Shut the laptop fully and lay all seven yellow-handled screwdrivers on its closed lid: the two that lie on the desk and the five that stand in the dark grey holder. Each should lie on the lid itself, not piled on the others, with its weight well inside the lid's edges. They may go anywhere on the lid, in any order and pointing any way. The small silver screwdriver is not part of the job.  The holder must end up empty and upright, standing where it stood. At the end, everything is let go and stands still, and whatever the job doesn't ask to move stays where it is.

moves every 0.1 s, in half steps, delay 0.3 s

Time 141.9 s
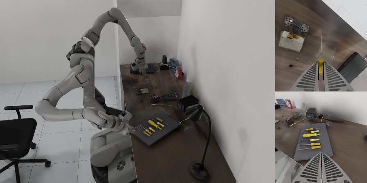C534 R496774537560567544559500420000e366727524 L508784727510593535440478577015e451640727

L635496390502556488490e553524457
L636500360502564488490e558532452
L626504328502570488490e560538446
L612508302501574490490e561546440
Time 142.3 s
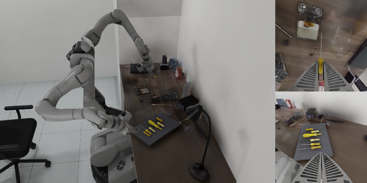C534 R496774537560567544559500420000e366727524 L531781714529591530462482591015e457642721

L588514282501574492490e560556436
L562520272501570494490e558564434
L535524271500566498490e553570431
L514526280500562500490e547576430
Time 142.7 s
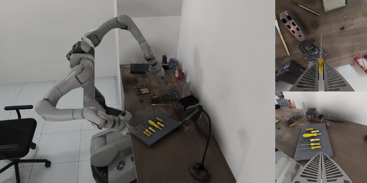C534 R496774537560567544559500420000e366727524 L558778677550586510510483598015e468649711

L495530299500554502490e538580433
L480534321499544504490e530582436
L468538348499536508490e523582437
L460544375498528512490e517580442
